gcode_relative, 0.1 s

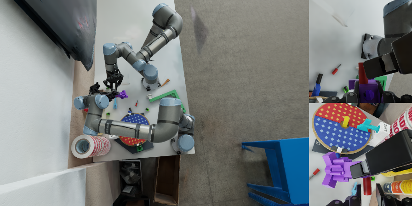R 311 -239 327, 29 46 -84, 94 2 34, 26. L 307 -202 311, -61 -18 -77, -75 -18 64, 27. Camera 219 244 1429, -11 -24 -96, -91 42 0

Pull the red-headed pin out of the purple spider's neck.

T1 G91 G1 X0.4 Y0.5 Z-0.9 A0.0 B0.0 C0.0 S26.0
T2 G91 G1 X0.0 Y0.0 Z0.0 A0.0 B0.0 C0.0 S0.1
